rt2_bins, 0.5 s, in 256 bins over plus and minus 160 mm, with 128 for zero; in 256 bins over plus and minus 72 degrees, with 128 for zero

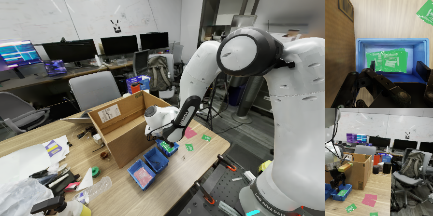R 506 79 63, 1 -29 -96, -100 -4 0, 76. Camera 99 395 738, 65 -47 -59, -62 -79 -5

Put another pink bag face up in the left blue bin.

0 137 82 166 142 119 79 16
